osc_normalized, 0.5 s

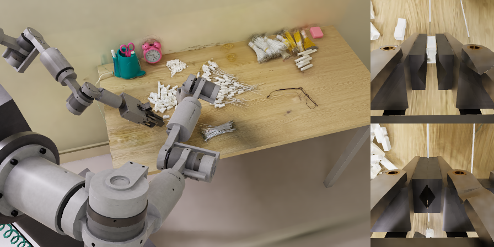R 564 1 42, 20 31 -93, -35 -86 -36, 0. L 475 44 35, 58 -26 -77, -41 -91 0, 7. Camera -33 -652 1188, 40 43 -81, 73 -68 0

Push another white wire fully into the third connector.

[-0.020, 0.000, -0.008, 0.000, -0.001, 0.000, 1.00, 0.000, 0.000, 0.000, 0.000, 0.000, 0.000, 1.00]
